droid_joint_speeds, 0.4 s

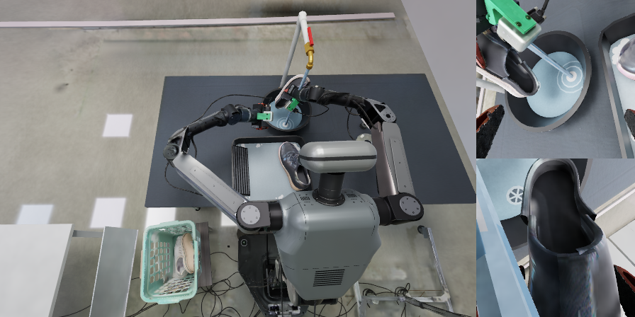R joints 39 164 -93 -39 -67 -70, 637 -34 244, 62 20 -76, 32 81 48, 60. L joints -38 130 -66 -2 36 49, 484 116 274, 29 -74 -61, -85 10 -52, 91. Camera -67 288 1166, 36 -2 -93, -6 -100 0

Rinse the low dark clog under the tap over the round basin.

[-0.07, -0.36, 0.42, 0.44, 0.68, 0.90, 0.77, 0.00, 0.00, 0.00, 0.00, 0.00, 0.00, 0.00]
